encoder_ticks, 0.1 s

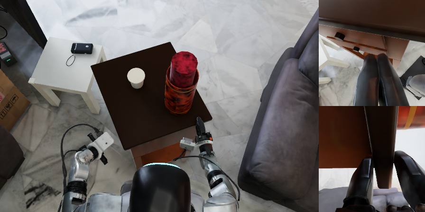R joints -21 -14 32 55 -58 -3 -38, 359 -131 738, 97 21 -10, 9 2 100, 24. L joints 6 37 1 5 4 7 -40, 266 211 733, 64 -38 -67, -68 -68 -26, 0. Camera -31 7 1780, 40 2 -92, 5 -100 0
1807,1893,2413,2675,1391,2018,1612,24,2120,2469,2055,2108,2097,2125,1590,0

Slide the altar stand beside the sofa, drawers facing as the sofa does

1807,1892,2413,2674,1391,2018,1613,0,2144,2456,2038,2038,2114,2168,1605,0
